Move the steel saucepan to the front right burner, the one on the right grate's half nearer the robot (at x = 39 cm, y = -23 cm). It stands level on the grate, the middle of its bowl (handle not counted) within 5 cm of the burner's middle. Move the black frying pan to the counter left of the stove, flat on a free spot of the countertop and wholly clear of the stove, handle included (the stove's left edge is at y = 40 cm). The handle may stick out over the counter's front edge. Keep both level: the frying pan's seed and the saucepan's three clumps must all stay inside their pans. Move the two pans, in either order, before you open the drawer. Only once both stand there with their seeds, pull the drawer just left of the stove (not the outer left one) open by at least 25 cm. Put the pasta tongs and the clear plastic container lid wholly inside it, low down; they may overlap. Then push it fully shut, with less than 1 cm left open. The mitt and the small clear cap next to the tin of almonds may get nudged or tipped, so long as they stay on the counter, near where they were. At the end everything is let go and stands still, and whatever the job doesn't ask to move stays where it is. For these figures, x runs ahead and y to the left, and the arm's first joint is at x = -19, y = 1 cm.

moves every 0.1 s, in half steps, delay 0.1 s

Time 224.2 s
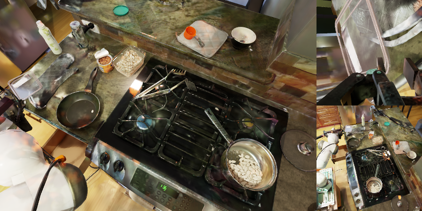C563 R342691350488550586517586452029e441607243

R504502496
R503502494
R503502497
hold
hold
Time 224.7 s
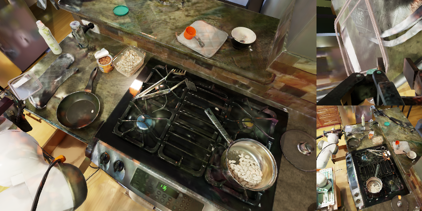C563 R342692349488551585518586452029e441607243

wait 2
R501500510
R501506518
R500510528
R498512535
R491516539
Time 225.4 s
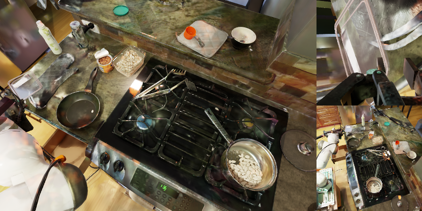C563 R343691351488550586518586452029e441607243

R485522542
R477528545
R471530548
R465530550
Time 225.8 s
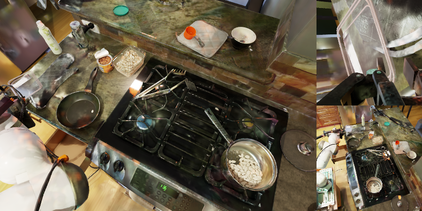C563 R343692355488550586517586452029e440611244

R461530552
R459530553
R462530553
R472534543
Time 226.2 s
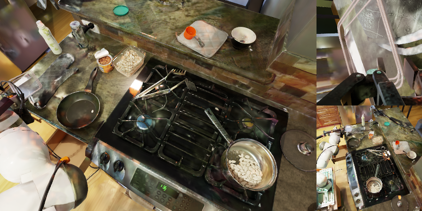C563 R338693360487550585517586452029e436618244

R479538542
R482540539
R487542538
R491544531
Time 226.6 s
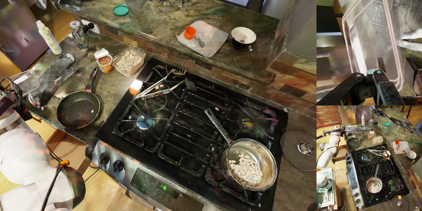C563 R335693365487550586518586453029e433625244

R495544530
R498540530
R501538530
R504542530
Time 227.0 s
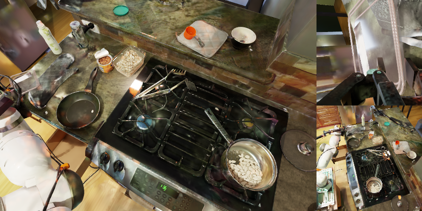C563 R333693367487549586518587453029e430631243

R507542524
R508544520
R511548514
R513552510
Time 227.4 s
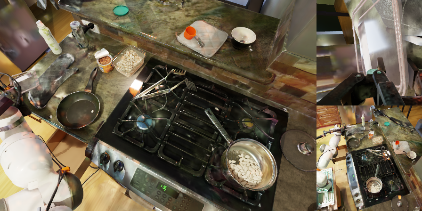C563 R332693369486549586518587454029e428635242

R500500500500500500500
R500500500
hold
R507508502
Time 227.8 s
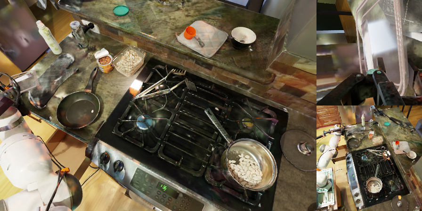C563 R331691369485548586517587454029e428635241

R511514503
R511518503
R513518504
R513516504
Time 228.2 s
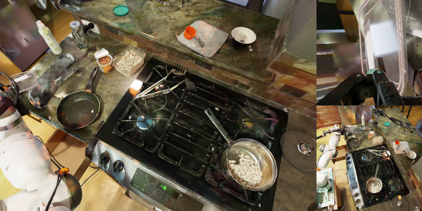C563 R331692369485548586518587454029e428635241

R510512504
R506508503
R501504501
hold
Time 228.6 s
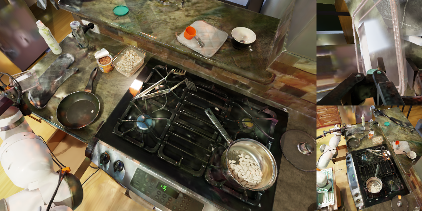C563 R333693369486549586518587454029e428635242

hold
hold
hold
hold
hold
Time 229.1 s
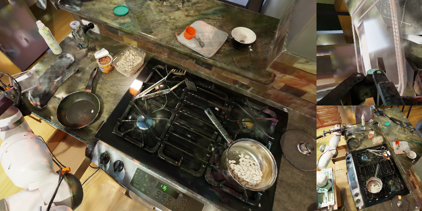C563 R332693369486549586518587453029e428635242

hold
hold
hold
hold
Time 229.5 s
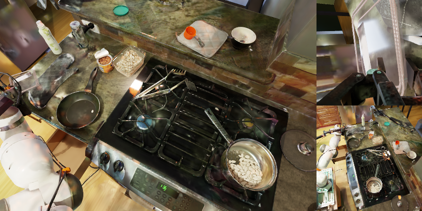C563 R332693369486549586517587453029e428636242

hold
hold
hold
R497500497500500500472
R499498496500500500472
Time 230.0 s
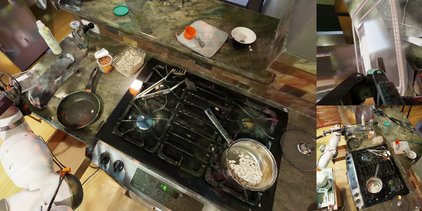C563 R333693369486549586517587453026e428636242

R499498496500500500475
R501500496500500500481
R503508494500500500482
R503510494499500499482
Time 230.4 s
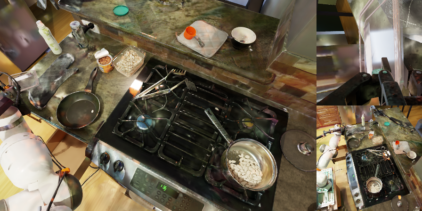C563 R332691370486548587517587454018e428636241

R503488494503500500483
R503468494507500502490
R503444494511500503490
R506428494514502503484
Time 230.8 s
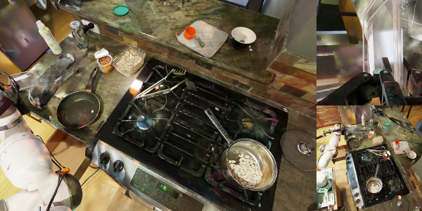C563 R331688370486545588517589457014e428634241

R507432493511502503487
R510444490510502502490
R511462492507500502491
R514474495506500500491
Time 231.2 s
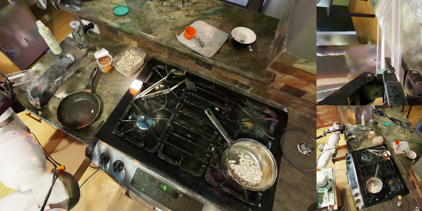C563 R330680370486541590517591461010e428629241

R516482496
R514486497
R514486497
R513484499
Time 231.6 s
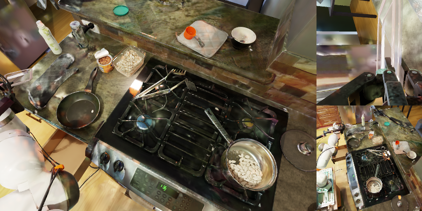C563 R331679370486540590517591462010e429627242

R511486497
R506496492
R499506490
R495510489
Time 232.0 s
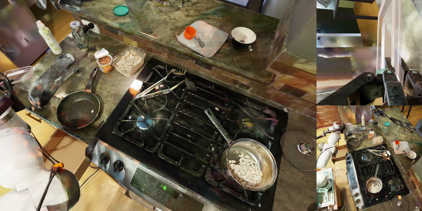C563 R333676370486539591516592463010e430624242

R493510493
R494506497
hold
R497498503
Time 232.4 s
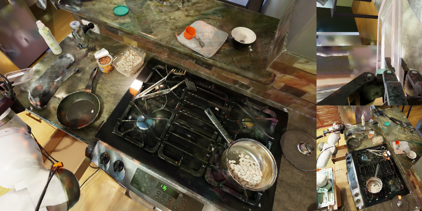C563 R333678369486540591517591463010e430623242

R497498503
R497498503
R497498503
R497498503
R497498503
R497498503
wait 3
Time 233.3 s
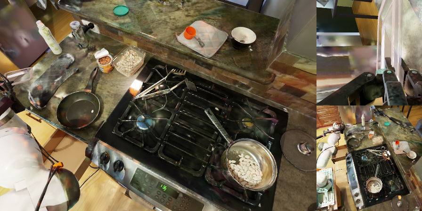C563 R333677369486539591516591463010e430623242

R497504500
R499504501
R499504501
R500504503
R500504500
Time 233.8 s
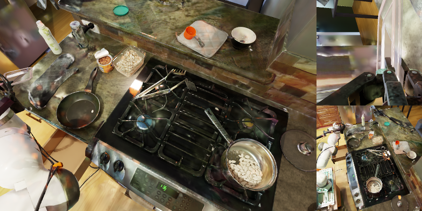C563 R332677369486539591516591463010e430623242

hold
hold
hold
hold
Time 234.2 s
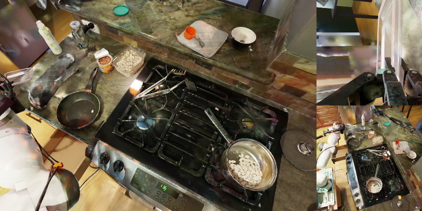C563 R332678369486539591516591463010e430623242

R503500486514492497491
R506502472528486495491
R514510434540484495491
R526512400544484494491
R543506364543492495491
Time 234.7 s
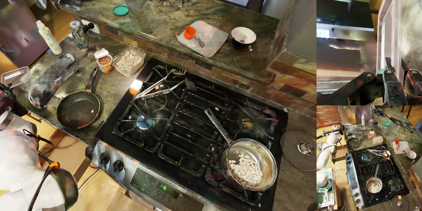C563 R330681364479523595522596482010e429619240

R557498337538500496491
R570496319531504498491
R581494310524508499491
R597494312518510499491
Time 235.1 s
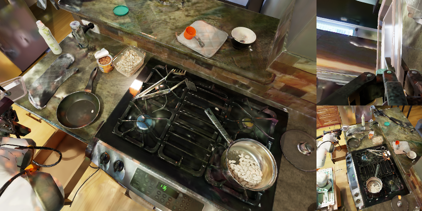C563 R333684342481506598523597499010e427606235

R606492317513514499491
R619494324506518500491
R626494328501520501491
R632494334496522504491
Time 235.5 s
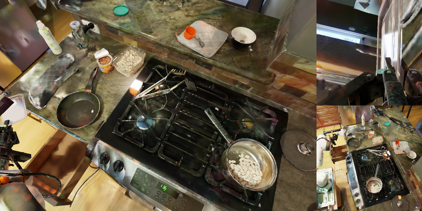C563 R343687318488501599523597501010e426596227

R636496338491522506491
R644498347487526507491
R650500353484530507491
R651504371481534510491
